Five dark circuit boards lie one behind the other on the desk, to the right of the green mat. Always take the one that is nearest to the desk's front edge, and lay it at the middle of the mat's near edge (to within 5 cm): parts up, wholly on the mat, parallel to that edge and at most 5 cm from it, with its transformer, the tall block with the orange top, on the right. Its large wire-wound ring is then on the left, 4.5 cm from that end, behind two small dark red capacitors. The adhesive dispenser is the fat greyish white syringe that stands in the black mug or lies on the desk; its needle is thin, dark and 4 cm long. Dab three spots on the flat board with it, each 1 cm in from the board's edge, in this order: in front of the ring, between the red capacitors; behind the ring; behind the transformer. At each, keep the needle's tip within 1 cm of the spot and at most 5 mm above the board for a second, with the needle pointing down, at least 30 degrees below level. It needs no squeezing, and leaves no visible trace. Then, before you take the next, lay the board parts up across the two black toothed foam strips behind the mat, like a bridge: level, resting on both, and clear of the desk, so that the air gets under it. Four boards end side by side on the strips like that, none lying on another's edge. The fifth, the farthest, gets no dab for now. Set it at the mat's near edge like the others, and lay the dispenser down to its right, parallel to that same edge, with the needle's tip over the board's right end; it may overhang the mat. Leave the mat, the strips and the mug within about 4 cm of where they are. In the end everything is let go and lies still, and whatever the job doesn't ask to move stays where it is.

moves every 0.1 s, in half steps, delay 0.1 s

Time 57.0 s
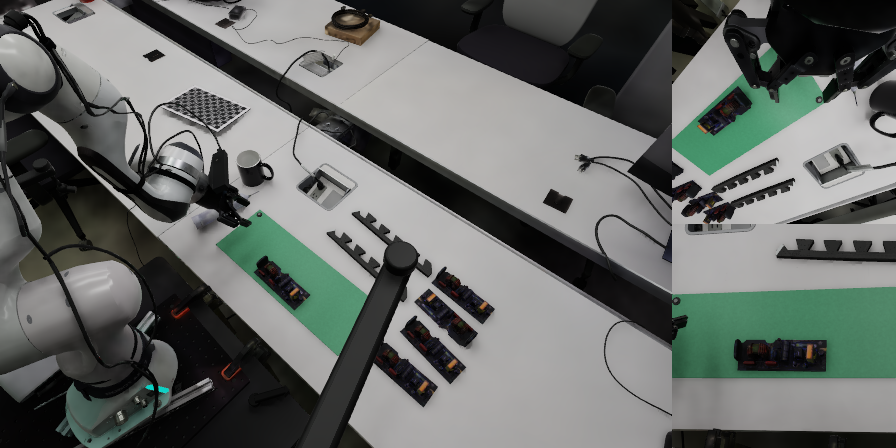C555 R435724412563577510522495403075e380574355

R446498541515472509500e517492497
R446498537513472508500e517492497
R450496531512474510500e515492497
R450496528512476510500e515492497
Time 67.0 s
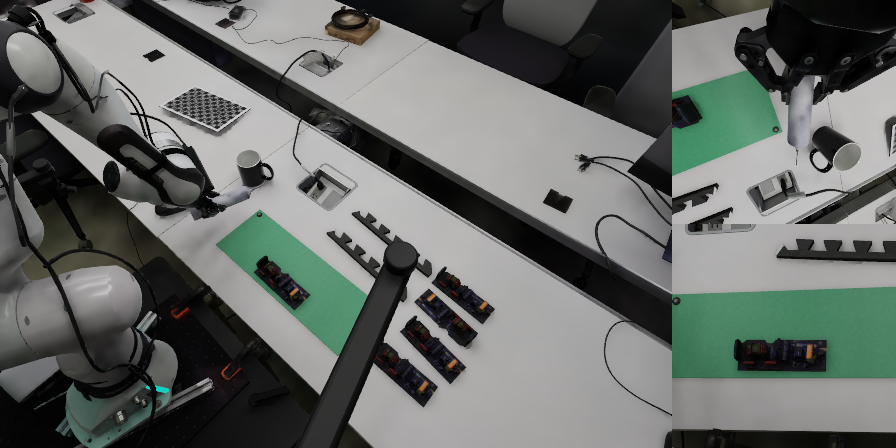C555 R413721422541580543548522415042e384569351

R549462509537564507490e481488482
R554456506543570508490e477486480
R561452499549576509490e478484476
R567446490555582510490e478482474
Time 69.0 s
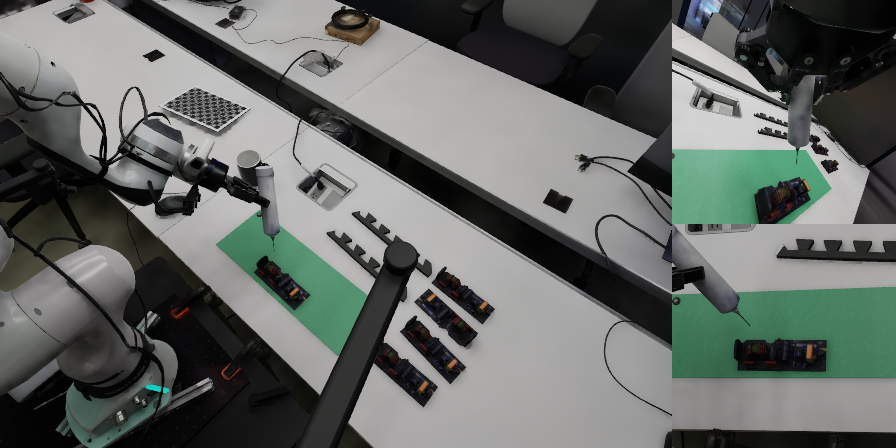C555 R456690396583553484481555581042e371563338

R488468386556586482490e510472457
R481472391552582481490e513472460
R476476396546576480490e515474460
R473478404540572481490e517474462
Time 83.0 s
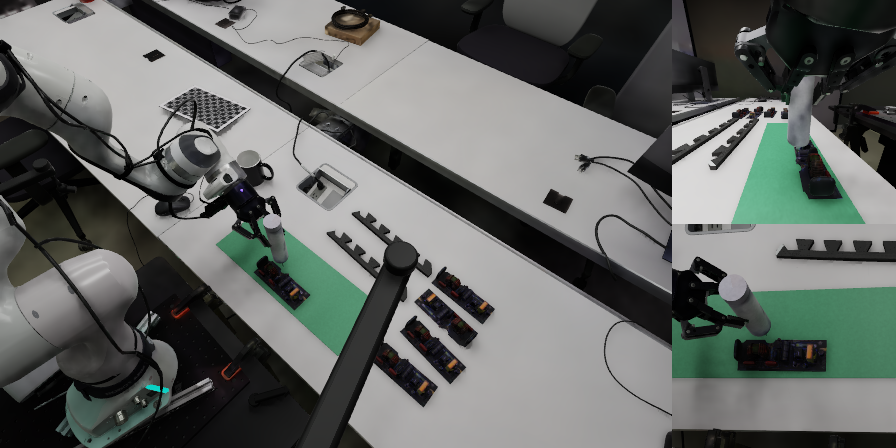C555 R463704377561556444568500574042e365580355

R561478434
R555490435499496506490
R537492452499496506490
R530496461499496504490
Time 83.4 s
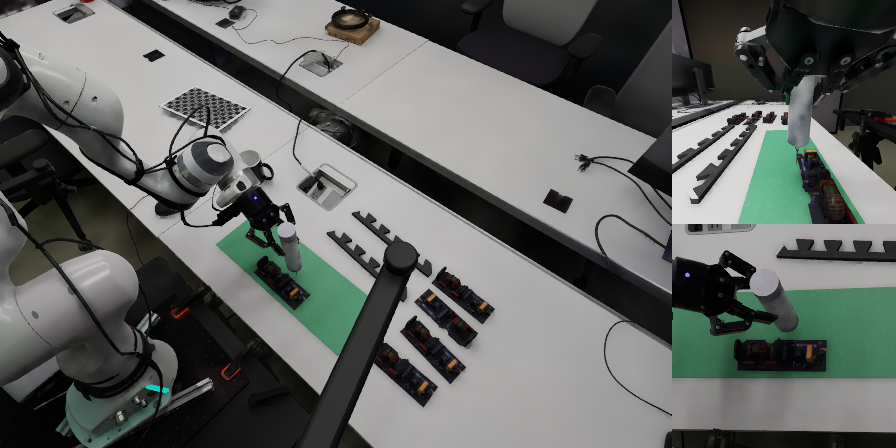C555 R472702368561555444568499573042e368579355

R524498470
R519498475
R516500477
R512502478
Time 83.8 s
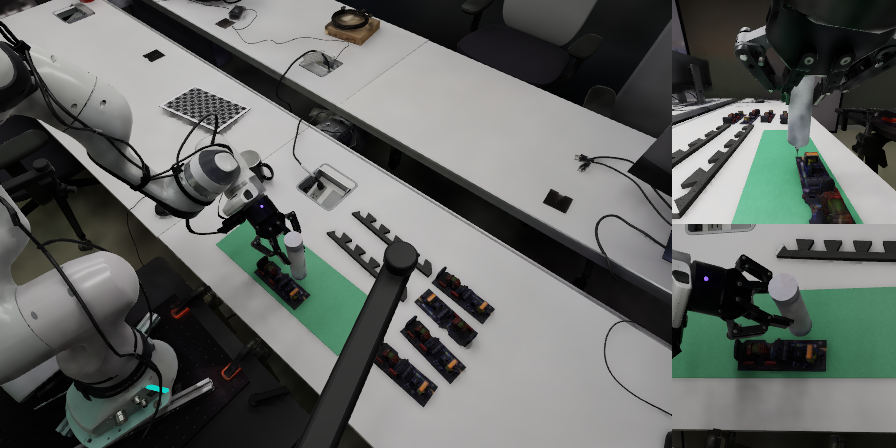C555 R476704364560557444568500573042e370579356

R509500483496494499490
R504502487496494499490
R502504490496496499490
R502504490
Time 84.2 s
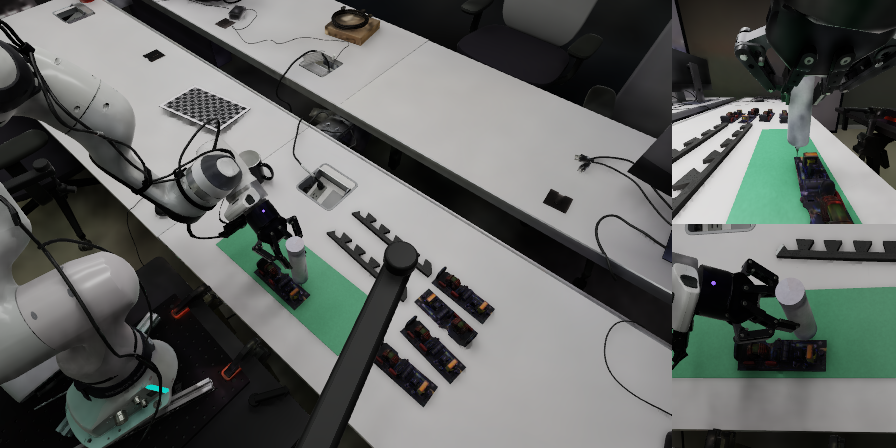C555 R476706362560557444568500573042e371579357

R501502492
R501500492
R501500494
R501498494
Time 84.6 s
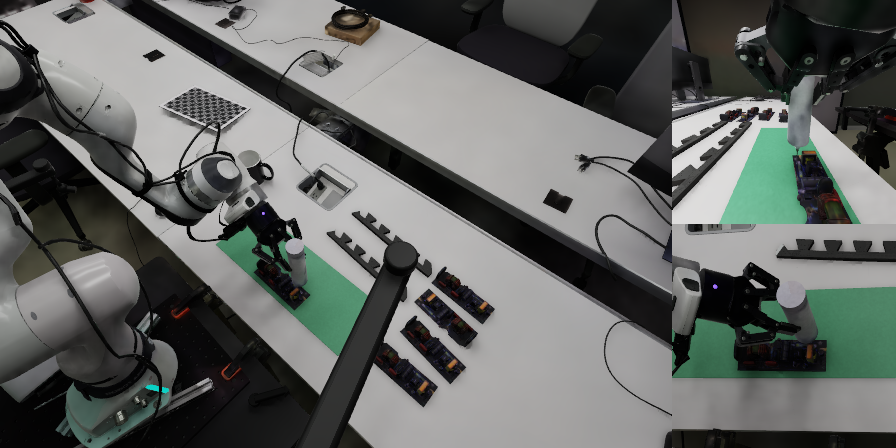C555 R476707361560557444568501574042e371580358

R501498494
R501498492
R501498492
R501496494
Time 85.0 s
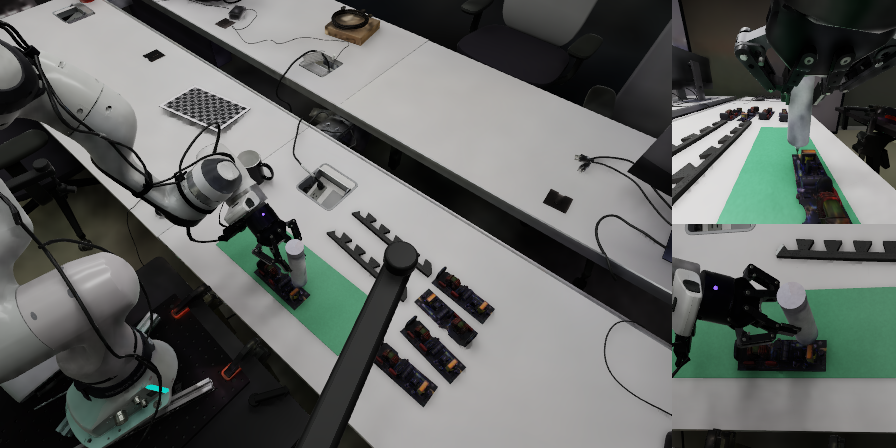C555 R476708361560557444567501574042e371581358

R501496494
R501496494
R501496494
R501496494
R501496494
R501498496
hold
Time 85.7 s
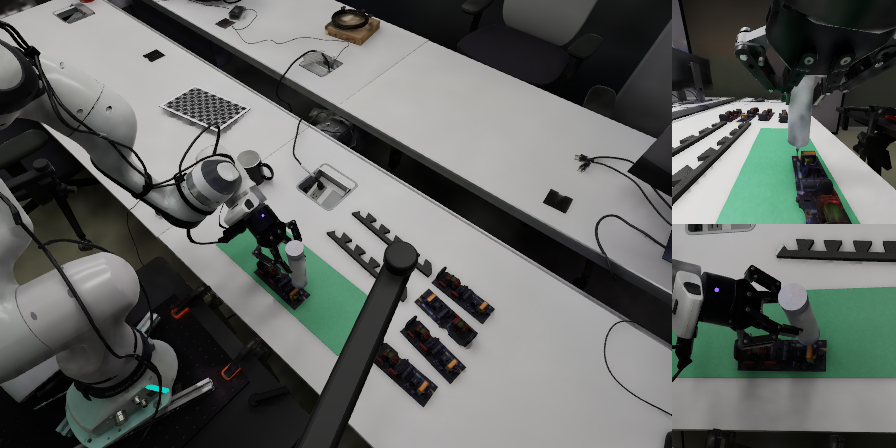C555 R476708360561556444567501574042e371581358

hold
R497498504
R498498502
R498498502
R498498502
R498498502
R498498502
hold
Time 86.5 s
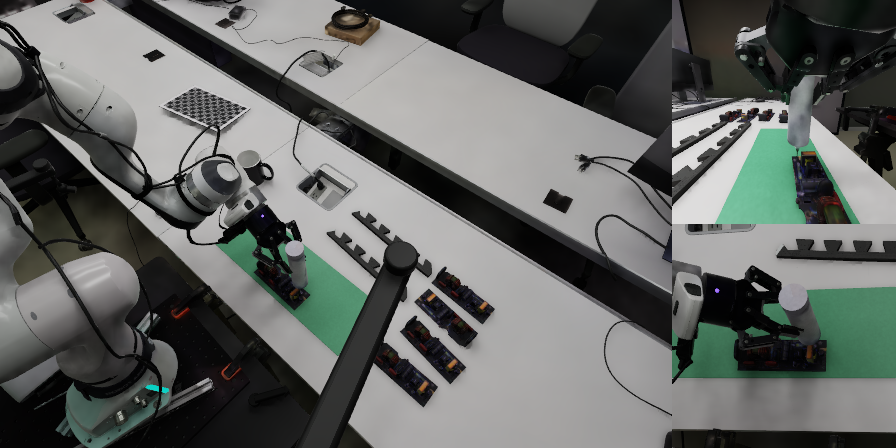C555 R476708360562556444567501574042e371581358

hold
hold
hold
hold
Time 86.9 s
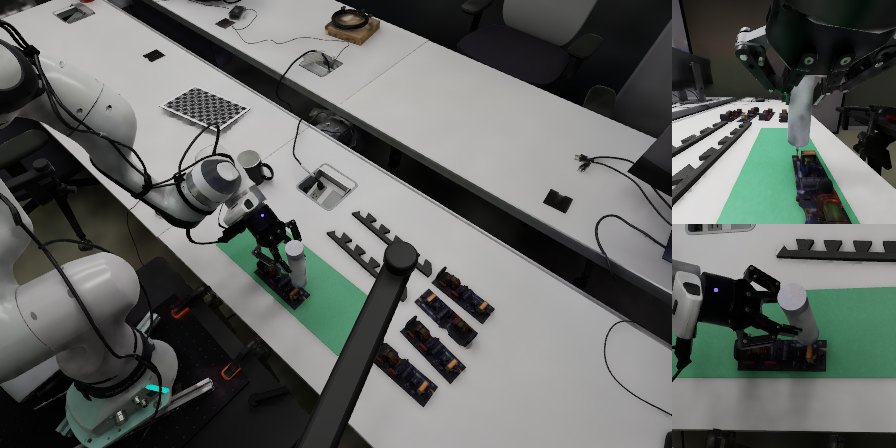C555 R476708361561556444567500574042e371580357

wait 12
R505488505
R510476510
R515464517502498502490
R518454526503498505490
R517454530510498514490
R513460531516500521490
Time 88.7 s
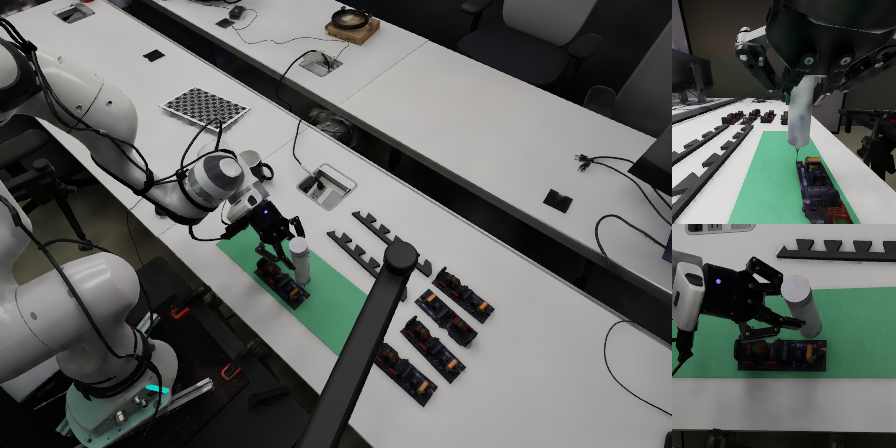C555 R479704362561557445567500574042e373577356

R507474530523500531490
R503488529532498538490
R499502526537498543490
R497510526542498548490
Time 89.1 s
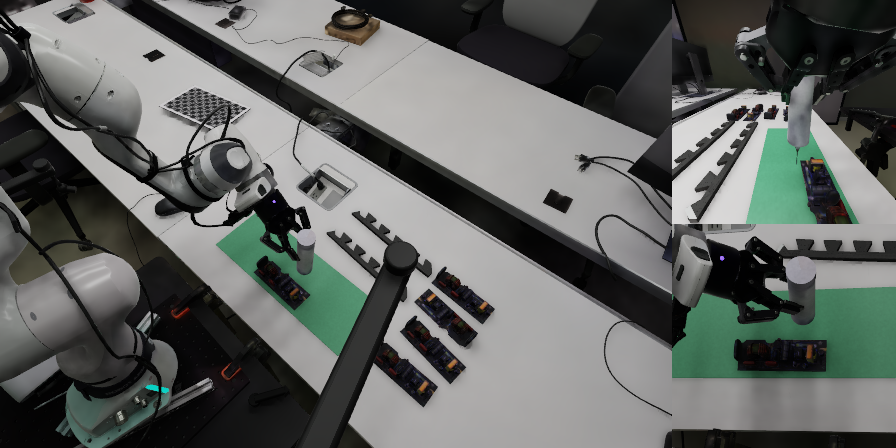C555 R481699365554568451567501574042e381569350

R495516528544498549490
R490518533546500549490
R487524540546500547490
R484524546547498545490
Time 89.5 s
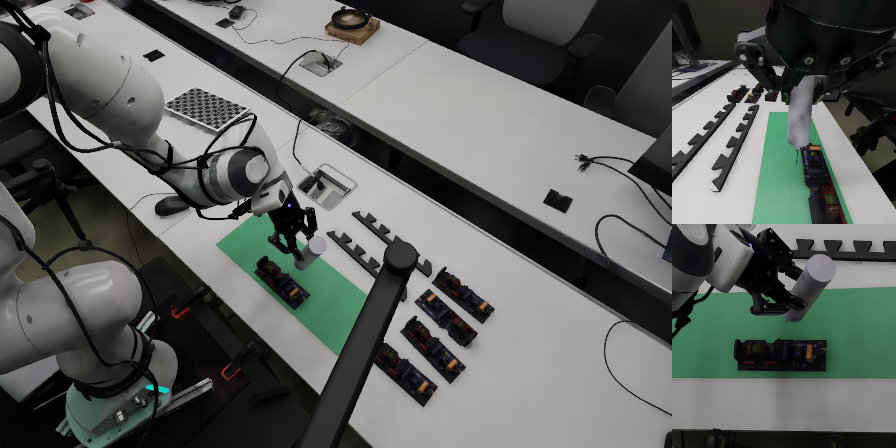C555 R483701366536586464567503574042e395560341

R485528550545498543490
R487528548543498542490
R489532549543498540490
R493534550542498538490
